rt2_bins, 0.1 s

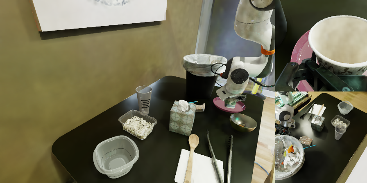R 361 -378 65, 12 -70 -70, -98 -17 0, 78. Camera 213 624 562, 62 -63 -46, -72 -69 -3

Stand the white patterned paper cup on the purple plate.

0 128 128 128 128 128 128 29
